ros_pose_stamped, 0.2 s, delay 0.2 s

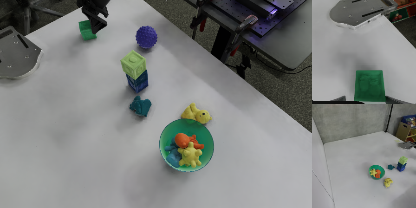R 520 -394 51, 70 -31 -65, -43 -90 -3, 72. Camera 756 258 627, -29 -34 -89, -75 66 -1
pose: {position: {x: 0.5204, y: -0.3943, z: 0.0509}, orientation: {x: 0.884, y: -0.204, z: 0.414, w: 0.078}}
gripper: {position: 0.0721}

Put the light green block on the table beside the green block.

pose: {position: {x: 0.5263, y: -0.4020, z: 0.0849}, orientation: {x: 0.874, y: -0.198, z: 0.434, w: 0.089}}
gripper: {position: 0.0737}
